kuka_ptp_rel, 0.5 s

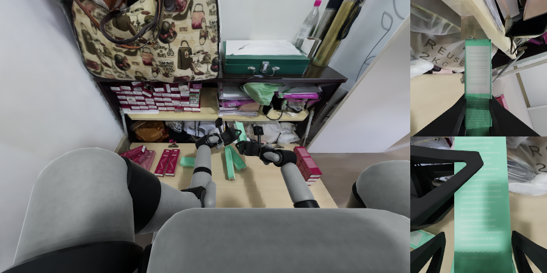R joints 15 17 -1 -117 27 46 -11, 551 -131 149, 72 43 -55, 25 -89 -37, 69. L joints 3 -23 1 -77 18 43 -31, 617 -118 179, 57 -80 -19, -27 -40 88, 18. Torso joints 11. Base. Camera 65 61 718, 70 0 -72, 0 -100 0

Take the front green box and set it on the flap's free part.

R: PTP_REL {A1 -0.30, A2 -0.21, A3 -0.19, A4 0.54, A5 -0.31, A6 -0.39, A7 -0.04}
R: GRIP(47.9)
L: PTP_REL {A1 -0.18, A2 0.52, A3 0.02, A4 0.37, A5 0.39, A6 -0.24, A7 0.33}
L: GRIP(11.8)
